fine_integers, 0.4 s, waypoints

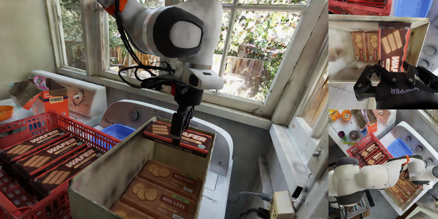R 590 -167 227, -2 1 -100, 94 34 -2, 75. Camera 240 -392 482, 70 60 -38, 68 -73 11
58985,-16681,22676,-17838,-25548,45,7533

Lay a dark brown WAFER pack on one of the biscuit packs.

59535,-16537,13637,-17932,-25706,-27,3602
